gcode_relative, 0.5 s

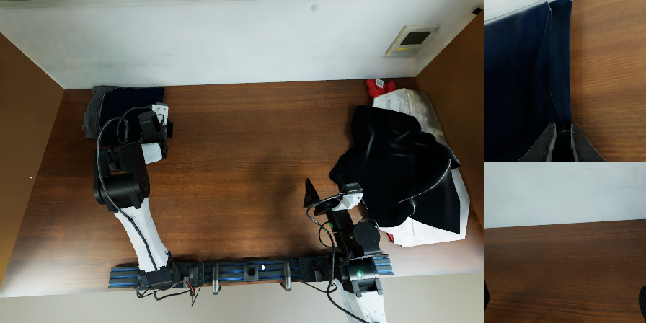R 241 -218 184, 98 15 -10, 14 -98 -14, 98. L 576 346 24, 84 20 -51, 3 -95 -32, 10. Camera 71 25 795, 37 -1 -93, -4 -100 0

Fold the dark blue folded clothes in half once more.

T2 G91 G1 X-1.0 Y21.7 Z55.2 A-20.2 B-1.3 C-0.3 S0.0
